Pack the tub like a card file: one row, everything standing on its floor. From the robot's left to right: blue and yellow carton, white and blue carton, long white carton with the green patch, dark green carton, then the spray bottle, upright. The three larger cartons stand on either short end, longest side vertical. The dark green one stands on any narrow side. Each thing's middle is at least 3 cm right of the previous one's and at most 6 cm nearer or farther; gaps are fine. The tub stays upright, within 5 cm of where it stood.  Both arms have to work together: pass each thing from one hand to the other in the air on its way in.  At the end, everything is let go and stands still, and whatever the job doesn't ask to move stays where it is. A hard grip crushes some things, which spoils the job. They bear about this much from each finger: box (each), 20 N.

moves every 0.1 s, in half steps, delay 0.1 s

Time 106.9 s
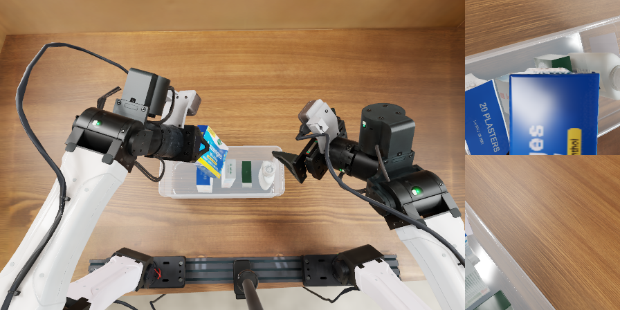C572 R532634305438558553566502575095 L484642300542588522590462479024

R559498510498510487500 L430526496511468559500
R540504507499506489500 L441520500509474546500
R534506504498504490500 L441518503511474545500
R531504501498504490500 L443516503509476543500
R531500504500504492500 L446514500508478542500
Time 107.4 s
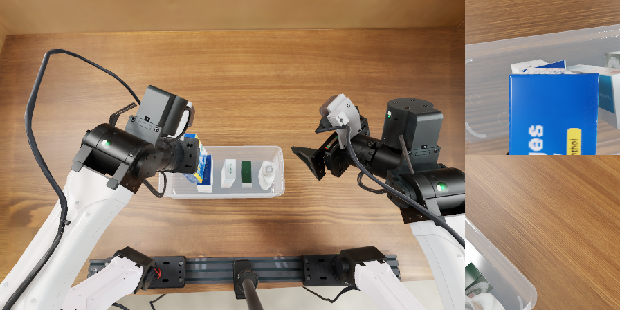C572 R541633307445563555571501570095 L477644296517594530598486488024

R526506502498502493500 L451510504509478538500
R523510499497502492500 L453508504510480534500
R521512498495502493500 L456506503510482534500
R518510498497502494500 L461506505508484529500
R515512498 L464504507508486527500
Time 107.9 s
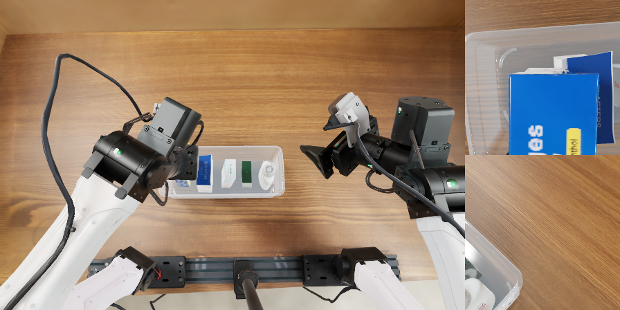C572 R545634307449566555574501568095 L473645295501594533600501494024

R514516497497500494500 L465504509508486527500
R510516495496498496500 L469504507507488522500
R508516494496498496500 L473502508508490518500
R506512497 L475504510505492515500
R504510496 L478502510505494515500
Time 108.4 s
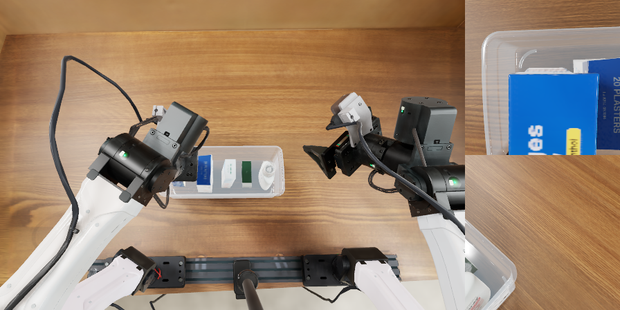C572 R547634307450567555574500567095 L471645295494594535600507498024

R504510496 L479502508503494514500
R504508496 L481502509505494513500
R503508497 L483502506503496511500
R500506497 L487504505502496510500
R500506497 L493504505500498506500
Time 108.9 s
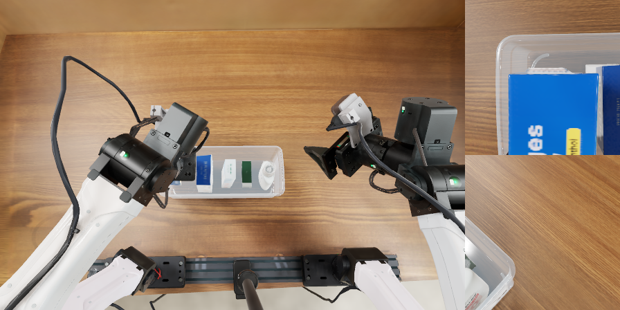C572 R547635307450567554574500568095 L469645296489592537599511500024

R500506497 L497504503
R500504497 L499504501
R500504497
R499504499
R499504499
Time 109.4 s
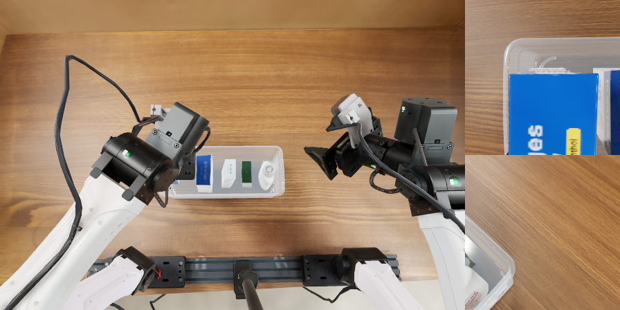C572 R547635307450568554573500568095 L468646296488592537599513501024

R499504499
R499504499
R499504499
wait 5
L500514503
L499530507501500499500
L499556507
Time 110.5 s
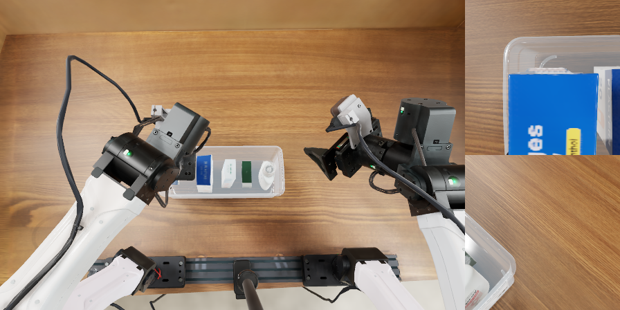C572 R547636306450568554573500568095 L469648296488592536599513500024

L497572503
L494556497
L494556497500498500500
L497556503
L494560500500498500500
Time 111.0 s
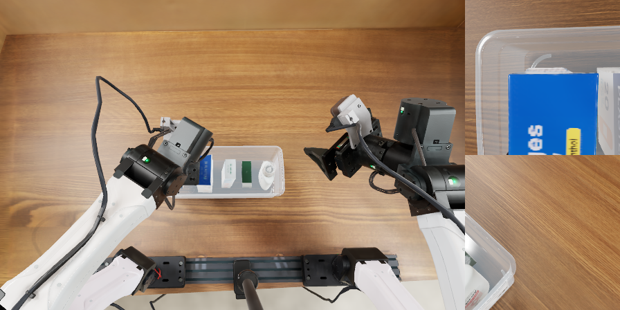C572 R547636306450568554573500568095 L469662296488592536599513499024

L494546500
L496538502
L497534503
L496532502
L496528502
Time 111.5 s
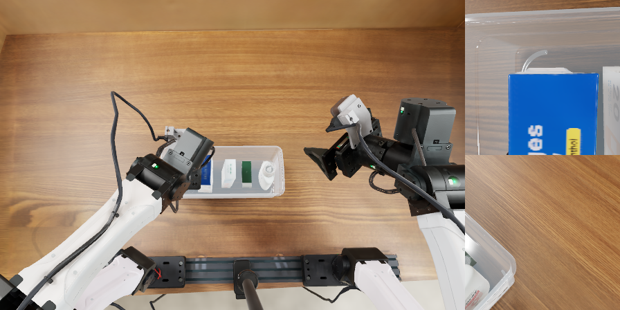C572 R547636306450568554573500568095 L468671296487593535599514499024

L494522503
L496520504
L496514504
L497514503
L497514503
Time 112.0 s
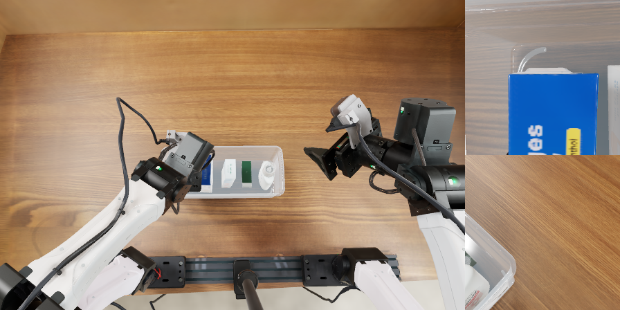C572 R547636306450568554573500568095 L468675296487593535599514499024

L497516503503498497500
L497510503
L496510499
L494508497
L496508499
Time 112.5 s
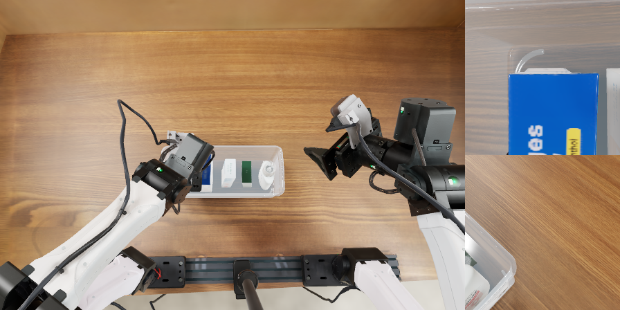C572 R547636306450568554573500568095 L468676296488592537599513499024

L496508499
L496508499
L496508496
L496508496
L497508497
L497508497
L497508497
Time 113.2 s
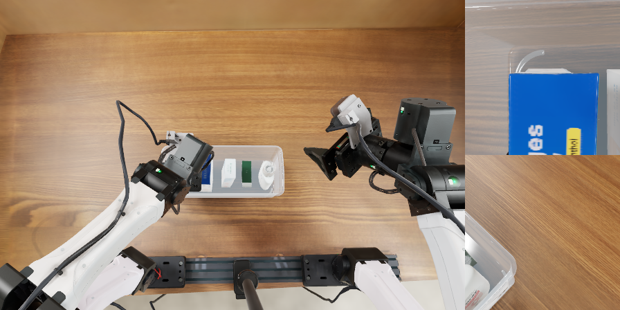C572 R547636306450568554573500568095 L468676296488592537599513500024

L497508497
L496508496
L498508496497498500514
L497508494497498500514
L500504497500498500508
hold
L510464509507498495500
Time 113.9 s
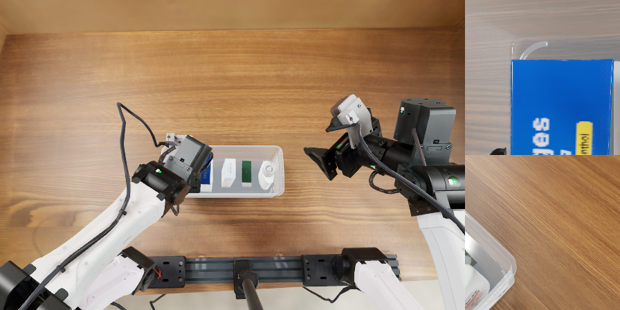C572 R547636306450568554573500568095 L467678295487593535599514500037

L518434516512500492500
L524398519512500492500
L529368524517500491500
L538358502522506488500
L545358484526510486500
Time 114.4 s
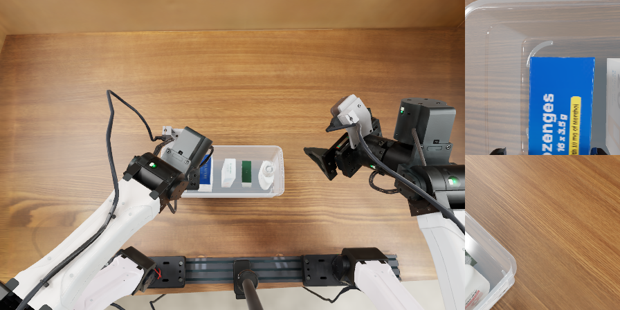C572 R547636306450568554573500568095 L469664295488593535599513500037

L550366457535514483540
L552376442541514478540
L551390432541512478537
L546396434540510480519
L541406448537504483509
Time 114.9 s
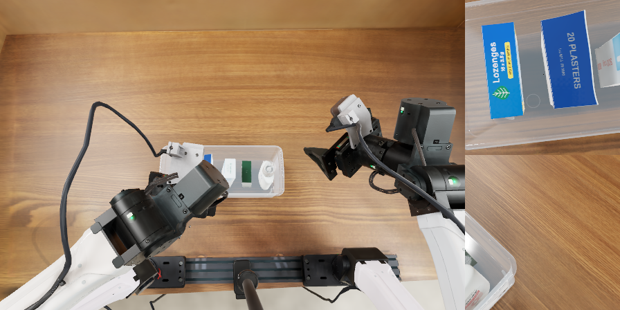C572 R547636306450568554573500568095 L480644279505586551598505483095

L535412459535500483500
L520432478529494483500
L511450491525492485500
L503464497519492491500
L501468501515494492500
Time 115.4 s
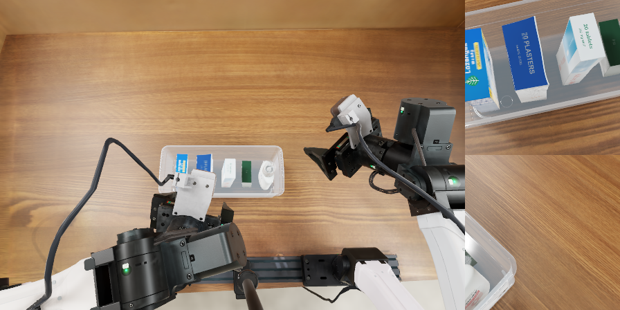C572 R547636306450568554573500568095 L485637271510578561598504479095

L500472506512494492500
L502472507510496492500
L502474507508498494500
L503474506508500494500
L502476504507500495500
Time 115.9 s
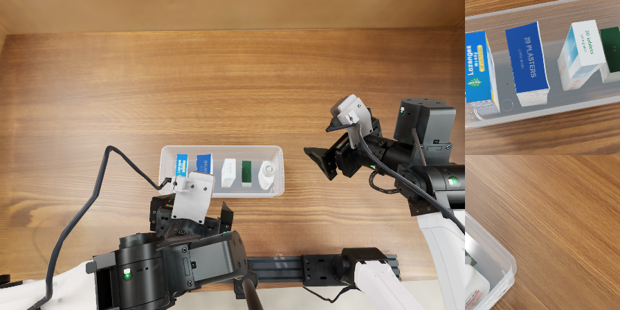C572 R547636306450568554573500568095 L485636272510577564598503482095

L502478504507500495500
L500484503
L500492500
L500496500
hold
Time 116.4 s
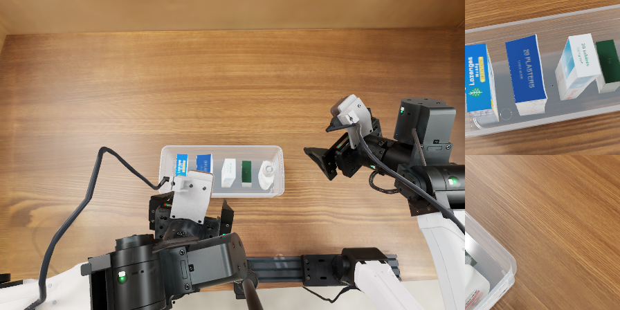C572 R547636306450568554573500568095 L486634272511574566598502482095

hold
hold
hold
hold
hold
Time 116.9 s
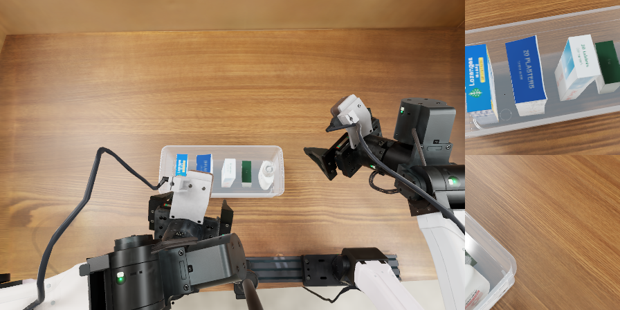C572 R547636306450568554573500568095 L485634272511574566598502482095

hold
hold
hold
hold
hold
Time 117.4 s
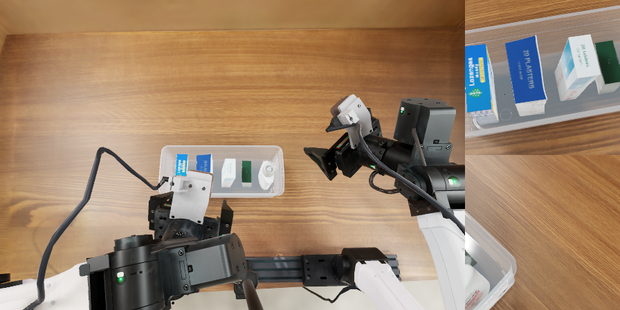C572 R547636306450568554573500568095 L485634272511574566598502482095

hold
hold
hold
